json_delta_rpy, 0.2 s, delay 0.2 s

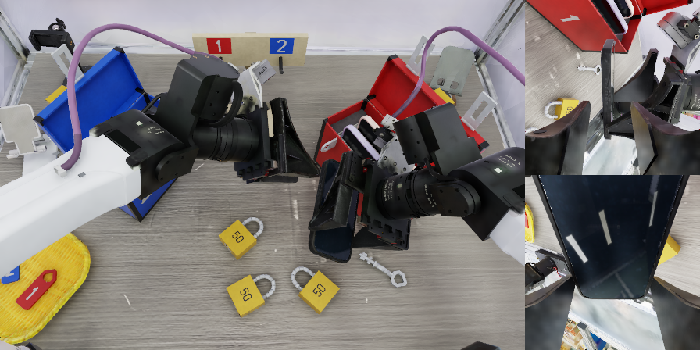R 211 -126 176, 23 50 -83, -13 -83 -54, 76. L 284 -67 226, 24 -82 -51, -25 -56 79, 43. Camera 5 0 720, 48 -2 -88, -1 -100 2

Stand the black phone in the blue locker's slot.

{"right": {"position": {"x": 0.5, "y": 0.3, "z": 0.1}, "rotation": {"roll": 0.2, "pitch": -0.2, "yaw": 0.0}, "grip": 0.41}, "left": {"grip": 0.48}}
